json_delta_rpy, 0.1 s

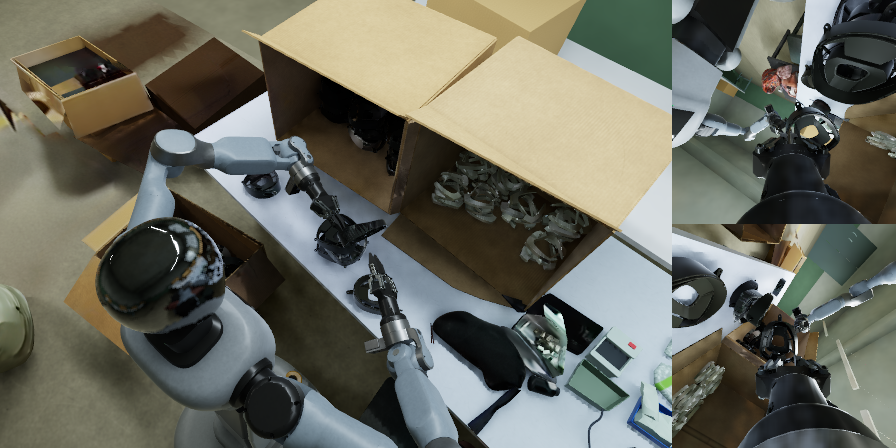R 446 -117 255, 61 79 4, -50 34 80, 23. L 466 5 246, -30 -94 -15, 86 -20 -46, 9. Camera -16 -362 1276, 40 33 -85, 63 -78 0

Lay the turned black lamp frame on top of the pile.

{"right": {"position": {"x": -5.6, "y": -6.2, "z": -3.4}, "rotation": {"roll": -3.7, "pitch": 3.1, "yaw": -0.5}, "grip": 0.23}, "left": {"position": {"x": 0.5, "y": 7.8, "z": -3.4}, "rotation": {"roll": 5.8, "pitch": -4.7, "yaw": -3.1}, "grip": 0.00}}
